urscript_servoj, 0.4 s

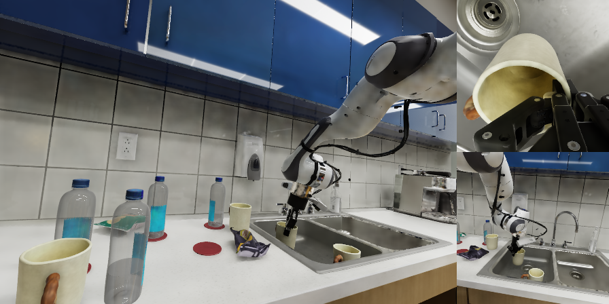R joints -27 36 14 -108 10 149 -77, 652 -128 3, 17 19 -97, -77 64 -1, 8. Camera 32 441 271, 91 -40 6, -40 -91 8
servoj([-0.4682, 0.6285, 0.2378, -1.8856, 0.1752, 2.6073, -1.3454])
rq_move(232)

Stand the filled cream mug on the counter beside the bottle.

servoj([-0.4848, 0.5920, 0.2535, -1.9133, 0.1841, 2.5917, -1.3343])
rq_move(255)
